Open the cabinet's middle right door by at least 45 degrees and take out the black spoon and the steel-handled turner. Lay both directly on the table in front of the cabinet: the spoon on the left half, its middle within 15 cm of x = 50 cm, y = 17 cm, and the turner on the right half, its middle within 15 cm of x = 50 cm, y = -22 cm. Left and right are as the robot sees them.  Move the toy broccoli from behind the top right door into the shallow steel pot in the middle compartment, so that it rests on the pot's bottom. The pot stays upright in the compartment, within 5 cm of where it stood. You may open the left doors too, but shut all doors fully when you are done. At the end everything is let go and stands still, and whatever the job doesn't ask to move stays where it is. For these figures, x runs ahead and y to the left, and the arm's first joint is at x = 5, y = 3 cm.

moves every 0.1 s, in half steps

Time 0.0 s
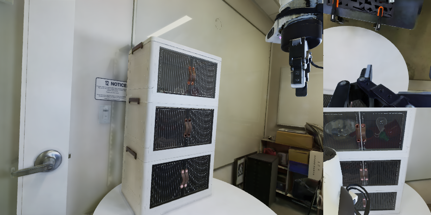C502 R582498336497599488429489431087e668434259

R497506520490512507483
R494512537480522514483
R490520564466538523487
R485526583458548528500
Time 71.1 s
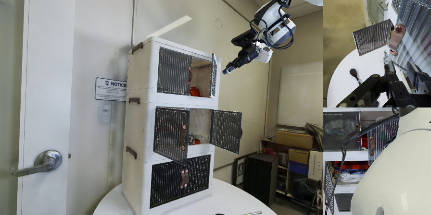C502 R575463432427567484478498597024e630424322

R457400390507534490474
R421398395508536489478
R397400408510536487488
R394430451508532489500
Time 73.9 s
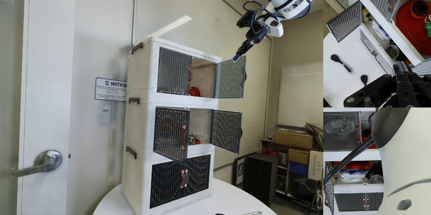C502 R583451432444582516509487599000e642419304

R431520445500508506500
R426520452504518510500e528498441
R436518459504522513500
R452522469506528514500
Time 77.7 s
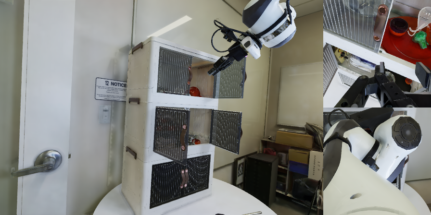C502 R558468437440559554559487580056e642419297

R479544552501520521523
R476548561500524517514
R476544566499526516500
R475540571500526514500
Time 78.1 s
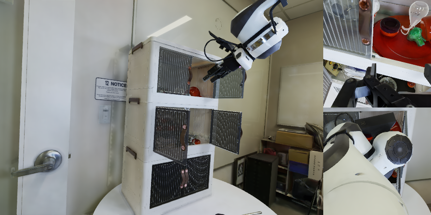C502 R556476444442554561570494571075e635419304

R479526558500518508500
R483520554501514507500
R486514548500514506500
R490510544501514507500
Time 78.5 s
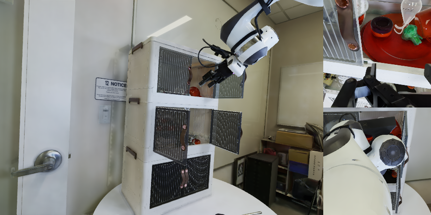C502 R554481451446553565576498565075e628420310

R490508538500512506500
R490508533501510504500
R490506530501508504500
R492504528501508504500
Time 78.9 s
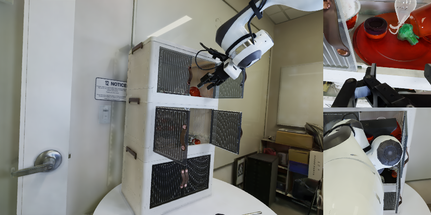C502 R554484455449553568580500561075e624422313

R492502525501508504500
R492502525501508504500
R493500521503506503500
R493498516
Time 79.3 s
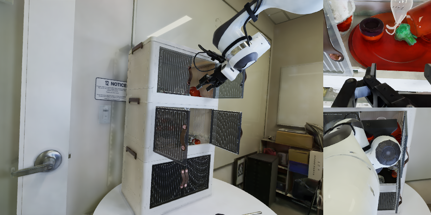C502 R554485457450552569582501558075e621422315

R493494510
R493492507
R494492506
R494492506
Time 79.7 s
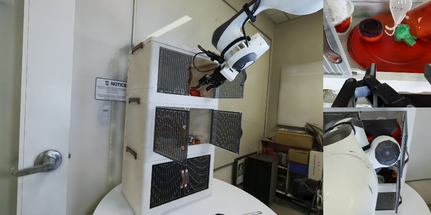C502 R553485458451552570582501557075e620423315

R496494504
R497496503
hold
hold
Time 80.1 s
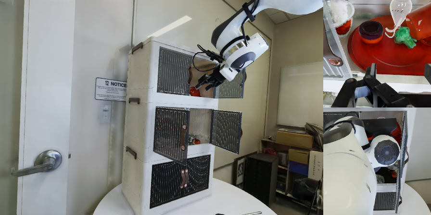C502 R553484458450551570582500557075e620423315

hold
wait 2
R489512517497504503500
R477524537497506506500
R470536558497510506500
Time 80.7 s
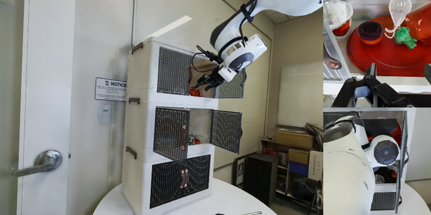C502 R552485459451551571583502556075e618423316

R469546576497512506500
R473546583499512501500
R483544588500512500500
R489538579500510500500
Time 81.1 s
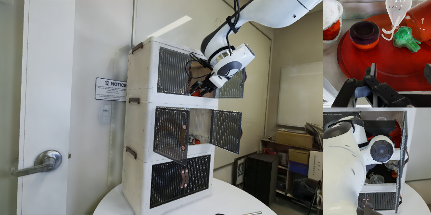C502 R548492469454551573586502552075e608429324

R493532572499510501500
R494526562499512501500
R494522557497512503500
R492518554494514503500
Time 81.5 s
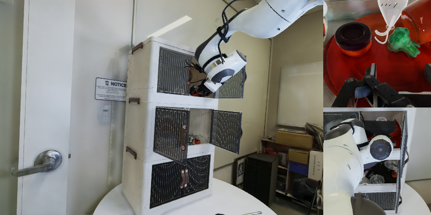C502 R547496477458552575588503547075e601435329

R492516554493516504500
R486510551489522511500
R480506545484524518500
R479506541484524521500
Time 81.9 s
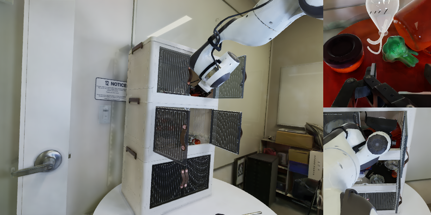C502 R545497483463552577592509538075e595440332

R483508540486524523500
R489510540487522521500
R494512540489518520500
R499512530490512513500
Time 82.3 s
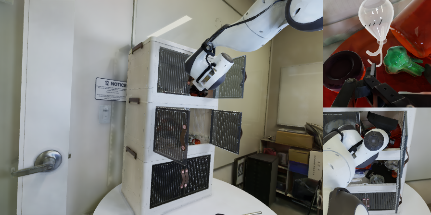C502 R543497488466551579594520527075e590445333

R501512521492508508500
R504510513493504504500
R504510507494502503500
R504510504493500501460
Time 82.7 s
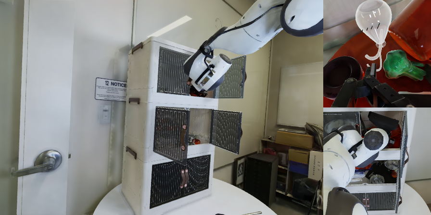C502 R542497489467551579594522525073e589447334

R504510504493500501460
R507508504493500501460
R507506504496500501460
R506508503497500500460
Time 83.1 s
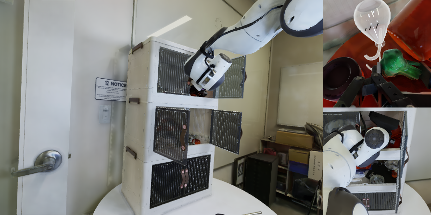C502 R543497490467552578594523525059e589447334

R504508501497500500460
R500506500499500501460
R500506500
R499506499
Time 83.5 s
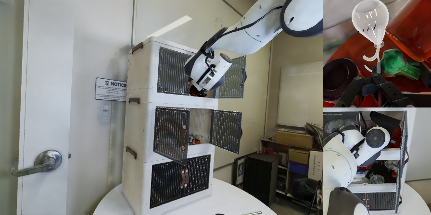C502 R543497490467553578594524524059e589447334

R499506499
R500506497
R501502484503492494490
R504498473506486492490
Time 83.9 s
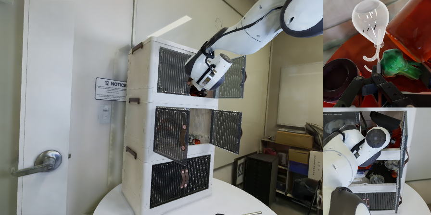C502 R543497491466553578594523525059e589447335

R510494462511478486490
R517492449513474484490
R520492441514472483490
R523492435514474483490
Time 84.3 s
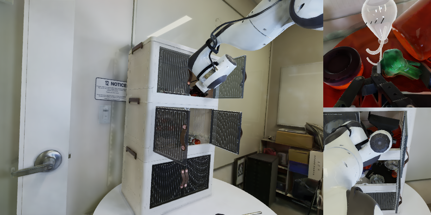C502 R544497487460550577591514538059e596442335

R523488432513478484490e549446465
R520482432511482486490e541450459
R517474429508486489490
R514464426507486493490
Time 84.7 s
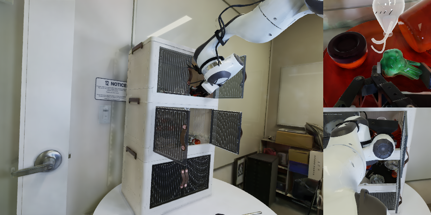C502 R545496481456549575588507547059e601437333

R514452412504486496490
R515444400503486500490
R515456414501490501490
R521460405500488503490
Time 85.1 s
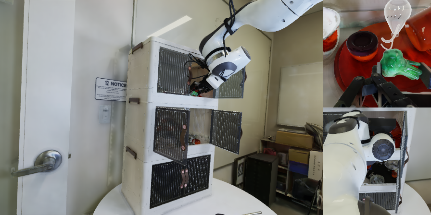C502 R546490472452547574585505552059e607431326

R528464401497488503490
R527472411497488503490
R534484404496488501490
R541494397494486500490
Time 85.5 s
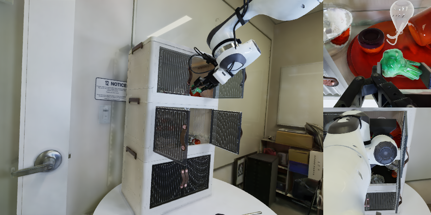C502 R549486463448548571583507556059e615426320

R535502411496488499490
R535524414493488496490
R535544419493490493490
R531568429492490489490
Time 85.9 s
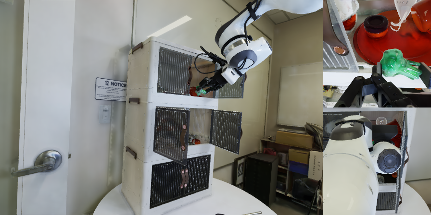C502 R552488455446550568581507558059e621423315

R527582439490492487490
R523598449489494486490
R520608458487496484490
R516602470490496484490
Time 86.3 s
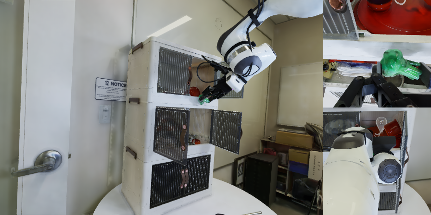C502 R555502448448558563579505561059e622422314

R511600477490498484490
R510574484494498489490
R510576487494500489490
R508580489493500487490
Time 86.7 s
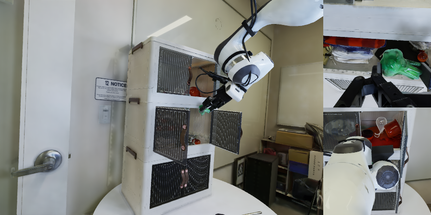C502 R556515445451564559579503562059e618424317

R508572489494500489490
R508576489493500487490
R508574489496500487490
R508568492496500487490
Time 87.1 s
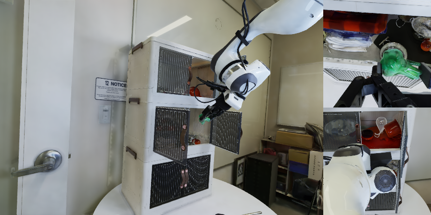C502 R557526444455569556578501562059e614426320

R508560492497500489490
R507546496499500490490
R506536497499500493490
R506526500500500494490
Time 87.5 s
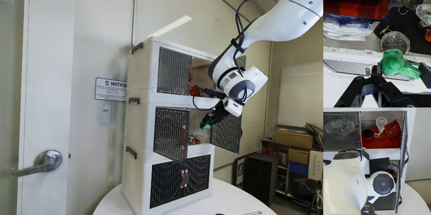C502 R558534443457573554578499563059e610428322

R504520501
R504516501501500496490
R503514503
R503514503501502496490
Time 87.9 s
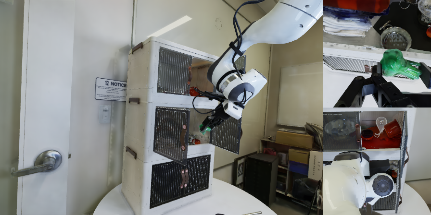C502 R558538442458574553578498563059e609429323

R503514503
R503508503
R501502504
R501498504
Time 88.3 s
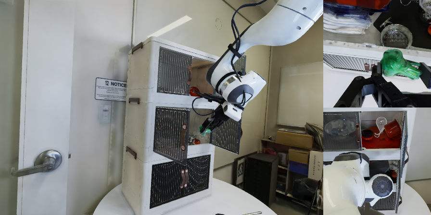C502 R558539442459575553578498563059e608429324

R501496504
R503496503
R504496504
R504496504
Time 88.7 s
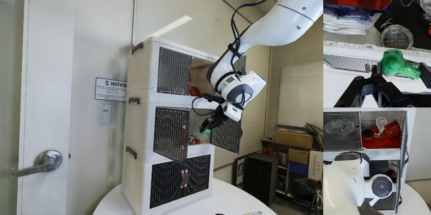C502 R558539442459574553578498563059e608429324

R506496506
R507498504
R506500503
R504500501
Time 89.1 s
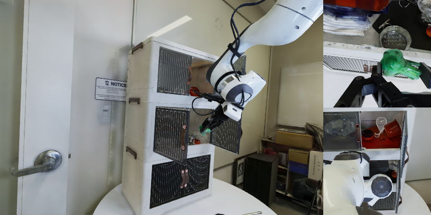C502 R558539442459574554578497563059e607429324

hold
hold
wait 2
R490514521501500501490
R480530542503502503490
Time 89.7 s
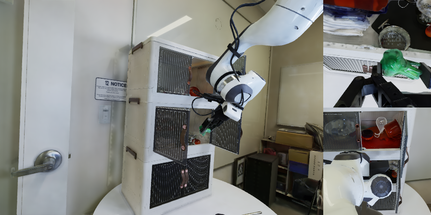C502 R558539443460573555578497562059e606430324

R470546564507504504490
R463558579508504506490
R465554575508502506490
R463556579510500507490
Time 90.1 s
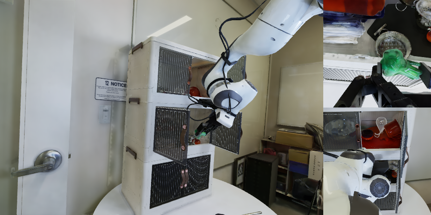C502 R554546451460571558580496559059e599437330

R462554581511500508490
R462550575511500511490
R465546569511500511490
R465544561510498510490
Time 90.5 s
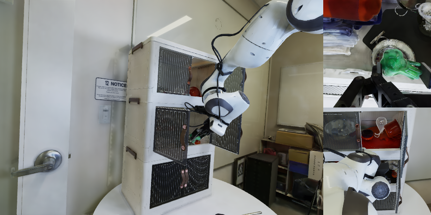C502 R550554460458566562581497558059e591446336

R465542555510498510490
R469536548507498510490
R472530542506498511490
R476524535504498510490
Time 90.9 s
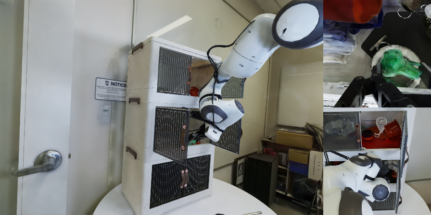C502 R545559466455562564581498559059e587453340

R477518531503498508490
R484512524501498507490
R492506517500498506490
R497502514500498506490
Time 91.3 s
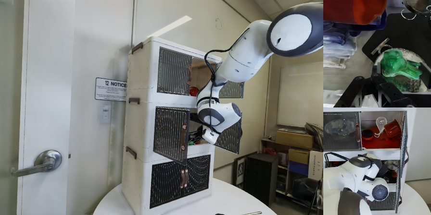C502 R543561468454561564580498559059e585457341

R500498511499500507490
R501498510499500507514
R503498508499500507509
R504500507499500507509
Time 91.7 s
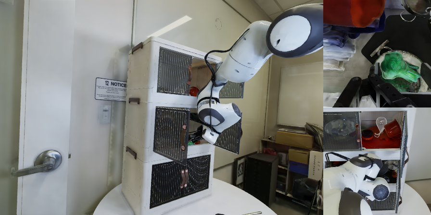C502 R543561469453560564580499560067e585457342

R503502503
hold
R496504496
R496502493
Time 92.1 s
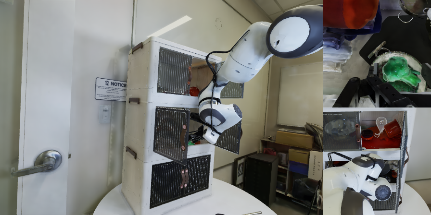C502 R543561470452560564580501559068e586457342

R497502494
hold
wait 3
R510488493
R516476484503502497500
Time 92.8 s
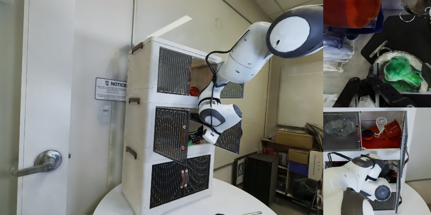C502 R543561470452560564580501559068e586457342

R523462472501502496500
R528446460501502493500
R537428438499500487500
R544418417496498482500
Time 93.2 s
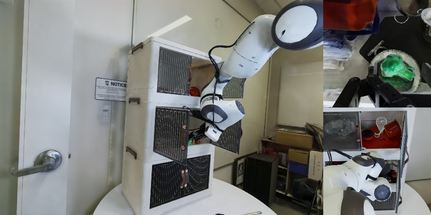C502 R546556467454561565582500558068e588452339

R551412395493496479500
R555410380490494479500
R547426388491494483500
R538442405493494487500
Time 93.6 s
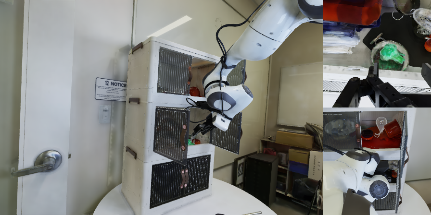C502 R553545455460567563581494558068e596440332

R531460424493496490500
R525474441494496492500
R521482453496496493500
R518484462497498494500
